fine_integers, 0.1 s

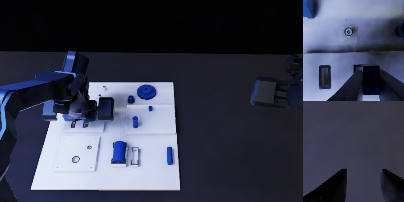R 332 -301 212, 69 -11 -71, -16 -99 0, 28. L 381 209 54, 38 1 -92, 2 -100 0, 9. Camera -117 2 705, 65 2 -76, 2 -100 0
33156,-30100,21157,28417,-2274,11635,2753,38117,20930,5358,-30761,-232,-6128,940

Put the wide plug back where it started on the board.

33145,-30084,21161,28420,-2275,11649,2824,40074,16425,6741,-30929,1333,-6166,0
